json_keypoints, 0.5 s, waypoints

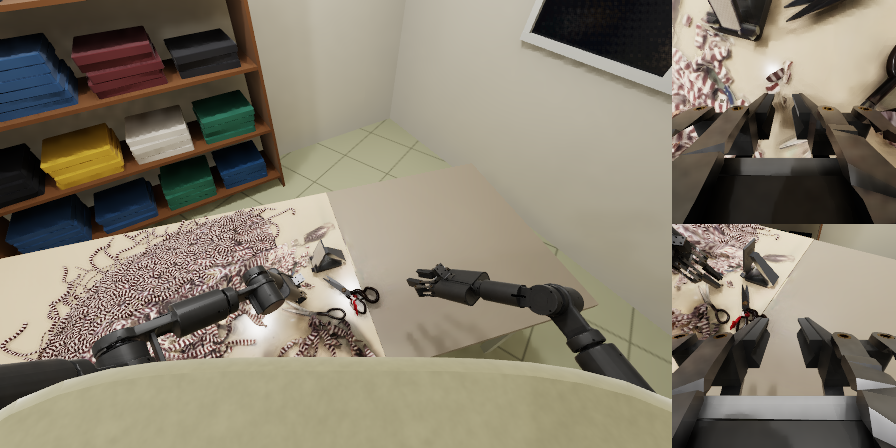R 544 -224 176, 53 49 -70, 67 -74 -1, 31. L 579 142 25, 34 -18 -92, -78 -60 -18, 20. Base. Camera 120 0 943, 64 2 -77, 0 -100 -2
{"right": {"points": [480.8, -282.8, 259.8, 526.9, -205.3, 176.5, 561.6, -243.3, 176.2]}, "left": {"points": [538.0, 164.1, 135.9, 563.5, 130.4, 21.8, 595.0, 154.3, 28.9]}, "base": [0.0, 0.0, 0.000]}

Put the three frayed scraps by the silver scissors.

{"right": {"points": [480.7, -282.7, 259.5, 526.8, -205.0, 176.4, 561.7, -243.2, 176.1]}, "left": {"points": [523.6, 177.1, 178.1, 546.2, 144.3, 63.1, 579.0, 168.2, 70.1]}}
